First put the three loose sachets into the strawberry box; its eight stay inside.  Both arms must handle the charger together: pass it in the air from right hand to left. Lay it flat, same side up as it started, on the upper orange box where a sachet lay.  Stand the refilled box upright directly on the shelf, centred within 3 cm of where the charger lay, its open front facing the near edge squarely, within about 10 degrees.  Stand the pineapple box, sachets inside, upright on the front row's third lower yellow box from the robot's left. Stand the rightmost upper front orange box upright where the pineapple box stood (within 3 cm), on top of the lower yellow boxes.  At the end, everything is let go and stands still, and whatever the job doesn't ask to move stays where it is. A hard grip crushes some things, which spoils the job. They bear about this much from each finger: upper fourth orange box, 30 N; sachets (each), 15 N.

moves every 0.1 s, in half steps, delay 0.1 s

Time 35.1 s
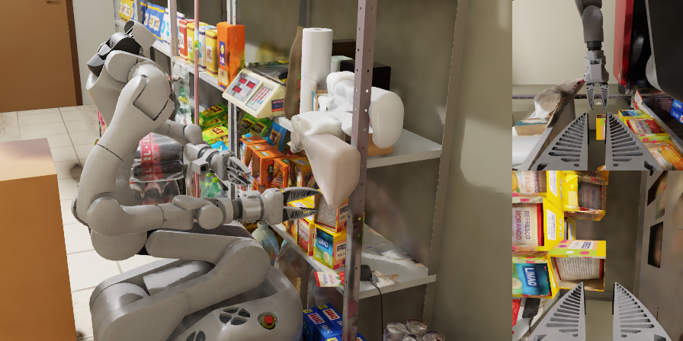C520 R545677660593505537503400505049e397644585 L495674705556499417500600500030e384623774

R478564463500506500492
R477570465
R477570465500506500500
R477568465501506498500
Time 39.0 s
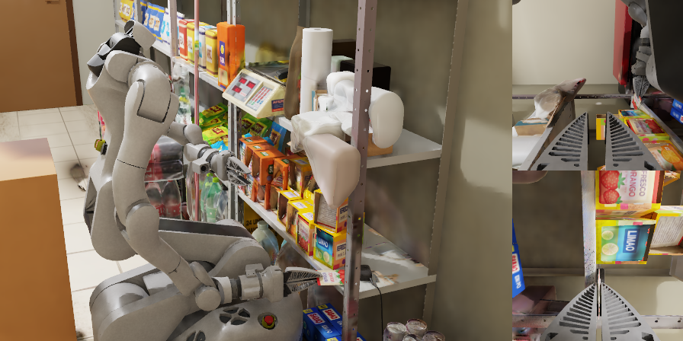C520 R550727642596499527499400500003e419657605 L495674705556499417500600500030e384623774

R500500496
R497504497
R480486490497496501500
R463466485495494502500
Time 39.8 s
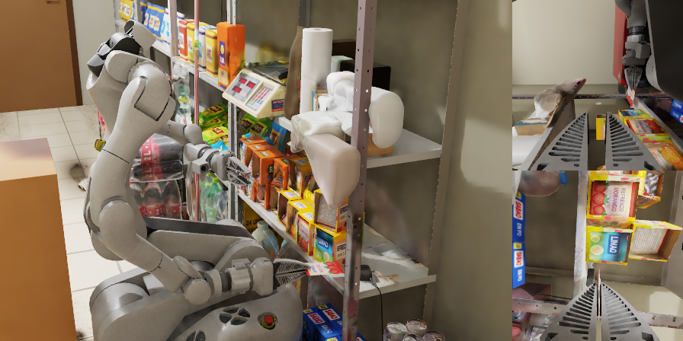C520 R535715637590505542500401513003e404646582 L495674705556499417500600500030e384623774

R431448489476468506500
R450446501477466508500
R478442517478466506500
R494442530478466506500
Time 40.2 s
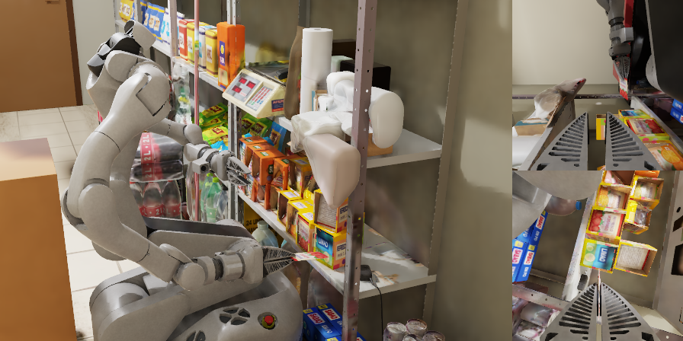C520 R527704635579517559498404529003e401631560 L495674705556499417500600500030e384623774

R506440535478466506500
R505442541478466506500
R503446546478466506500
R501450546477466508500
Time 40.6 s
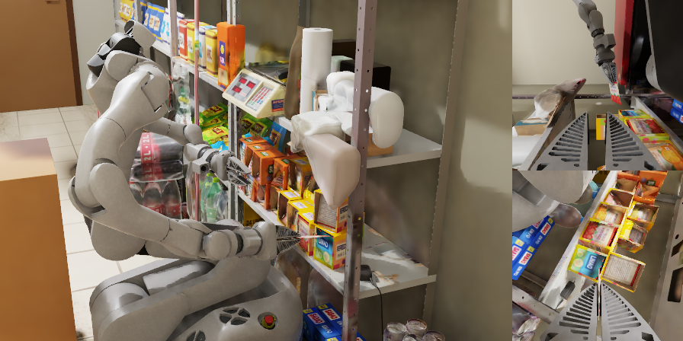C520 R531693640566528570494409542003e411620546 L495674705556499417500600500030e384623774

R498452547477466508500
R496454548477464508500
R489476532487478506500
R484500517495492502500
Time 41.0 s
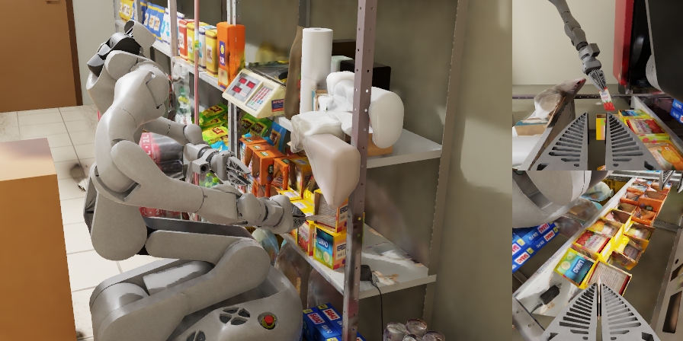C520 R534681648548542577486417554003e425612538 L495674705556499417500600500030e384623774

R488508504
R492504503
R495502502
R495502502
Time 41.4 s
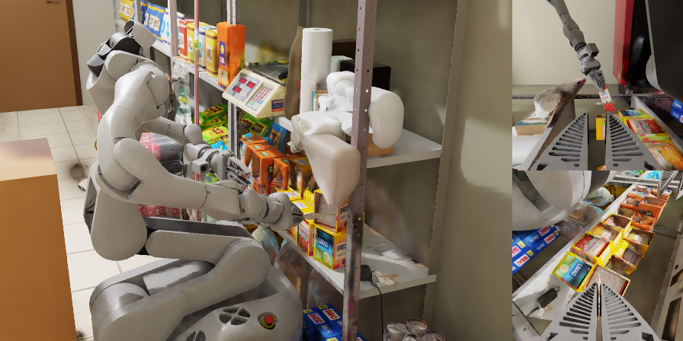C520 R533682648547543577486417554003e427611538 L495674705556499417500600500030e384623774

R497504501
hold
hold
hold
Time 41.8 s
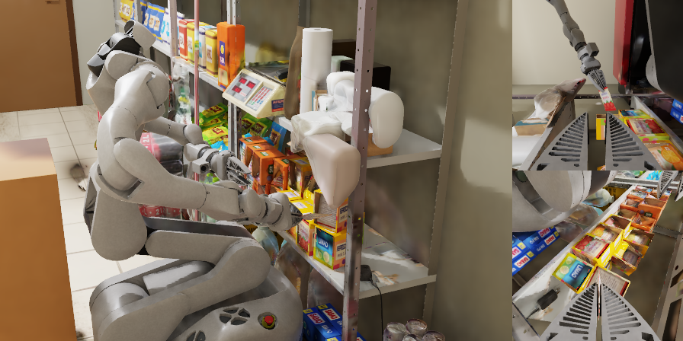C520 R532682648547543577487417554003e428612538 L495674705556499417500600500030e384623774

R514506514
R526514528
R536510534504500500500
R538506535
R528504522512506507500
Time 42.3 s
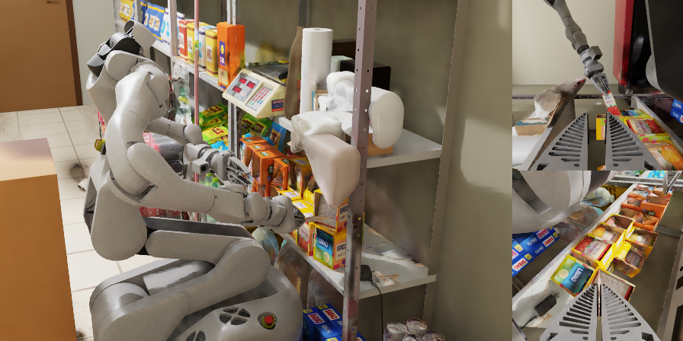C520 R535687654546543577488416554003e432614539 L495674705556499417500600500030e384623774

R520504510521510517500
R512508503525514523500
R507508503526514526500
R506508502526512526500
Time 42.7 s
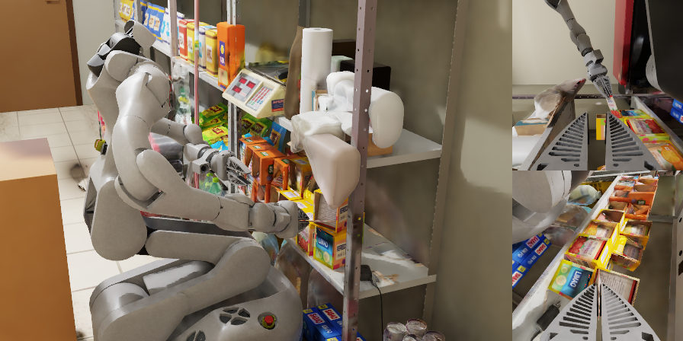C520 R537689656547537580507408539003e435619541 L495674705556499417500600500030e384623774

R506508502526512526500
R504510501520510519500
R504510501514506512500
R513476512513504499516
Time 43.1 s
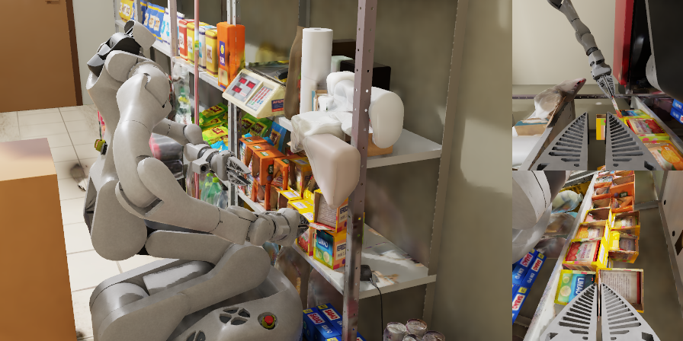C520 R538692656548533581522406525004e435622543 L495674705556499417500600500030e384623774

R520444519513500488516
R523434524514500486524
R526436526516500487517
R527440528517500485524
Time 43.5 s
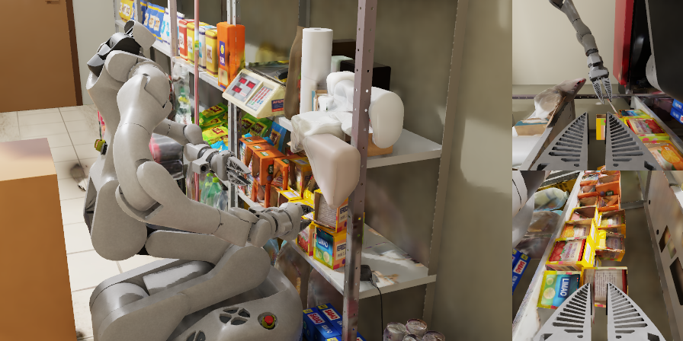C520 R542682660551521584515402515032e435625545 L495674705556499417500600500030e384623774

R527448528514498486517
R529458529514500486508
R529470529515500484500
R534478527510500491500
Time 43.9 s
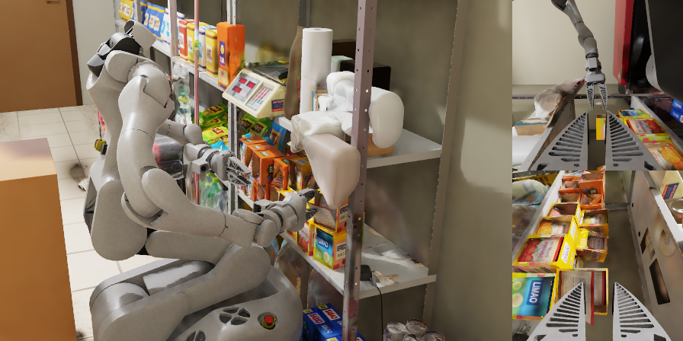C520 R545675665551510585507400507048e437630548 L495674705556499417500600500030e384623774

R536482523
R524484520
R514490514
R510494513
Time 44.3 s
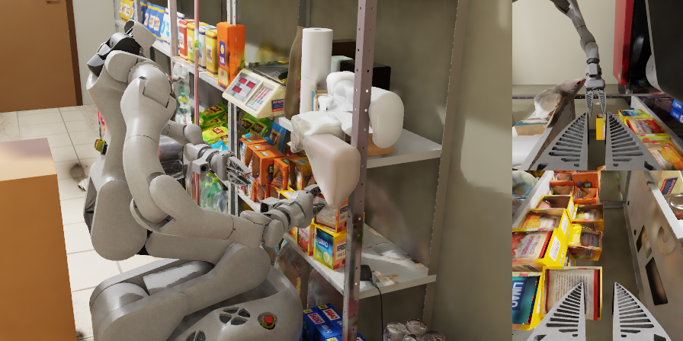C520 R551673669552506585504400505048e441634551 L495674705556499417500600500030e384623774

R511498511
R511496511
R511496511
R509496510
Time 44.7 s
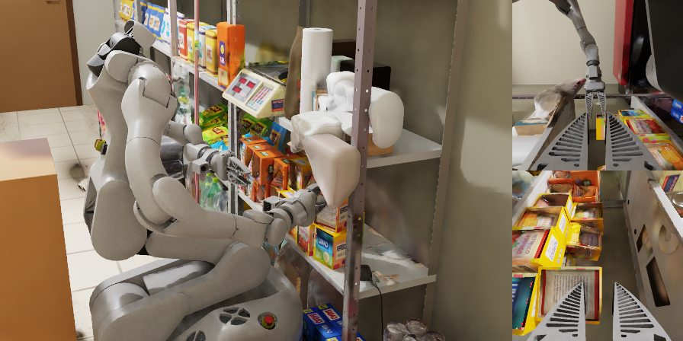C520 R552673671552506585504400504048e442636553 L495674705556499417500600500030e384623774

R510496508
R510498508
R506498507
R503496503
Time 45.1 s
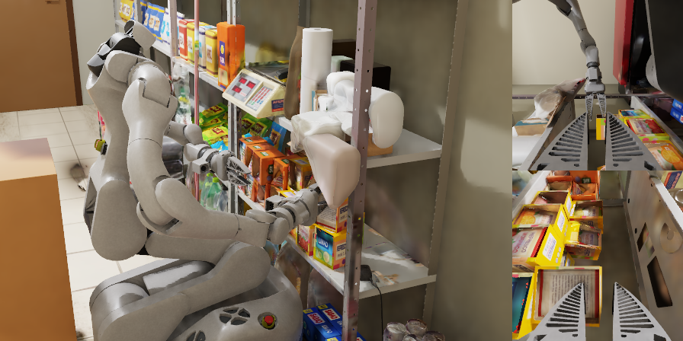C520 R554673672552506585504400504048e443637554 L495674705556499417500600500030e384623774

hold
hold
hold
hold
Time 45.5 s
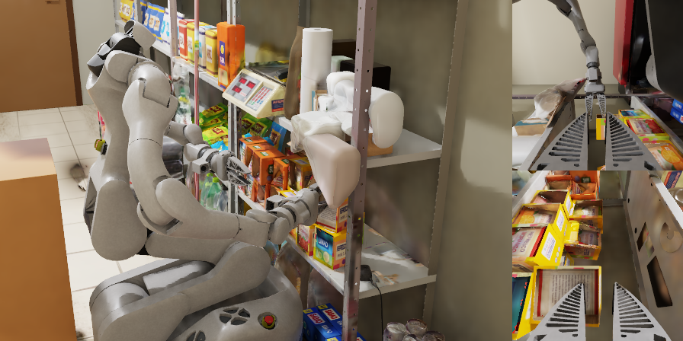C520 R554673672552506585504400504048e443637554 L495674705556499417500600500030e384623774

hold
hold
hold
R478500478
R457500457
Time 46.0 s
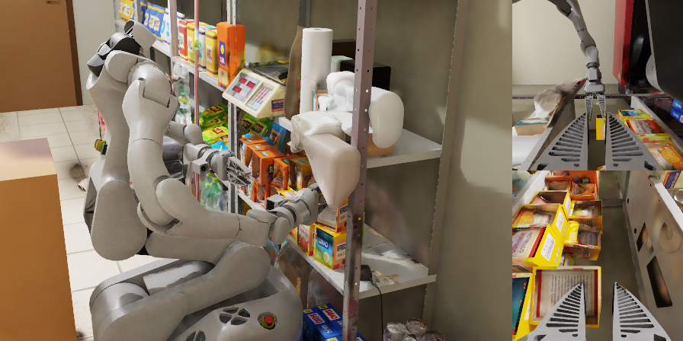C520 R554672671552505585504400504048e442636553 L495674705556499417500600500030e384623774

R441506448
R456512469
R467516476503504508500
R472510467511510511500
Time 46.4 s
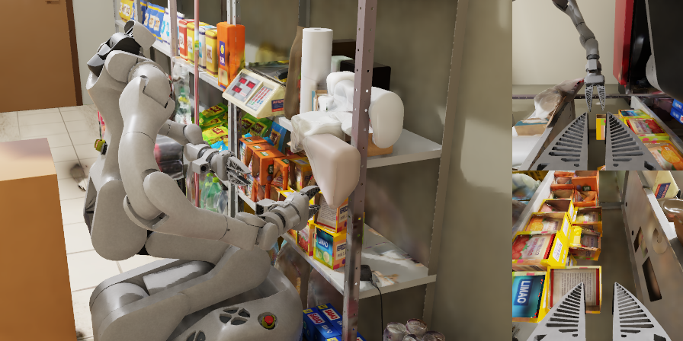C520 R546673664552505585505400503048e436631549 L495674705556499417500600500030e384623774

R482516469518516520510
R494522476521520523510
R497522481521520523506
R499522480521522523500
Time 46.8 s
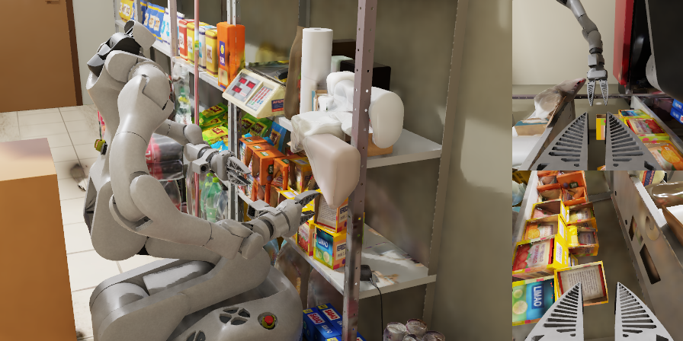C520 R544675659561502580518402489057e428632550 L495674705556499417500600500030e384623774

R497524480521522523500
R497524480523522524500
R497526475522520526500
R497528475520520525500
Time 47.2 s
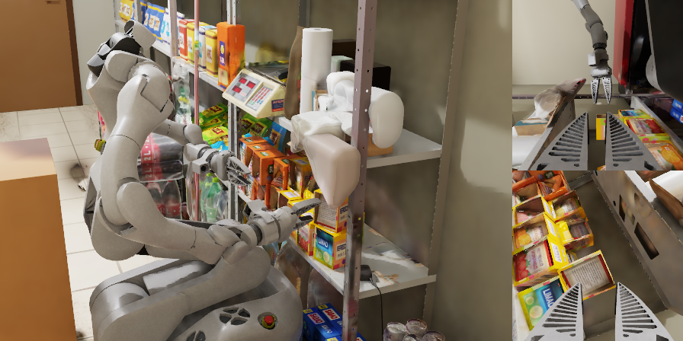C520 R544679655571502570531410470058e420635554 L495674705556499417500600500030e384623774

R495532474521520523500
R494532472521520523500
R494534467521522523500
R491536468520522525500
